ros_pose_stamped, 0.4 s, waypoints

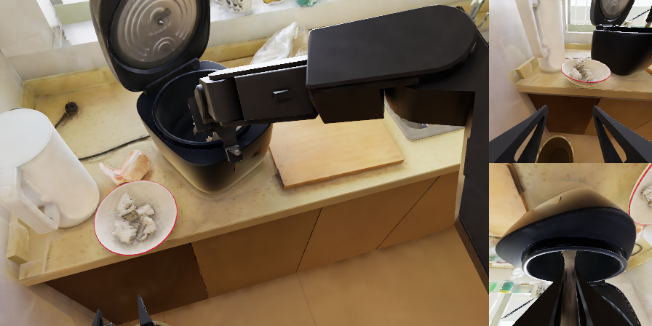R 594 -4 213, 43 0 -90, -6 100 -3, 16. L 307 253 89, 97 7 -24, 7 -100 0, 70. Camera 113 71 773, 54 -15 -83, -27 -96 0
right_pose: {position: {x: 0.5940, y: -0.0040, z: 0.2134}, orientation: {x: -0.034, y: 0.974, z: -0.005, w: 0.223}}
right_gripper: {position: 0.0156}
left_pose: {position: {x: 0.3068, y: 0.2526, z: 0.0895}, orientation: {x: -0.787, y: -0.027, z: -0.616, w: 0.023}}
left_gripper: {position: 0.0698}

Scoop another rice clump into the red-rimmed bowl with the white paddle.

right_pose: {position: {x: 0.5962, y: -0.0025, z: 0.2016}, orientation: {x: -0.035, y: 0.977, z: -0.005, w: 0.212}}
right_gripper: {position: 0.0000}
left_pose: {position: {x: 0.3067, y: 0.2527, z: 0.0895}, orientation: {x: -0.787, y: -0.027, z: -0.616, w: 0.023}}
left_gripper: {position: 0.0704}
